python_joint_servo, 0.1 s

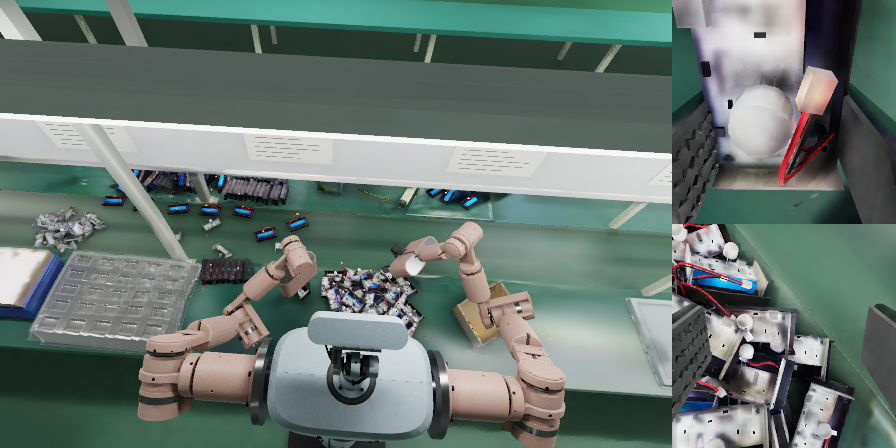R joints -49 78 67 -110 45 111 -7, 455 -140 170, 29 39 -87, 79 -61 -1, 65. L joints -115 -101 139 -101 -20 124 -110, 373 168 43, -6 -5 -100, 77 -64 -1, 42. Camera -125 34 1286, 54 2 -84, 7 -100 2
right.servo_j([-0.853, 1.354, 1.163, -1.923, 0.783, 1.936, -0.117])
right.gripper.move(0.065)
left.servo_j([-2.011, -1.762, 2.421, -1.759, -0.351, 2.169, -1.922])
left.gripper.move(0.042)

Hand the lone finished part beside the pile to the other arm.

right.servo_j([-0.856, 1.348, 1.169, -1.925, 0.788, 1.933, -0.120])
right.gripper.move(0.064)
left.servo_j([-1.959, -1.750, 2.418, -1.751, -0.299, 2.108, -1.962])
left.gripper.move(0.000)
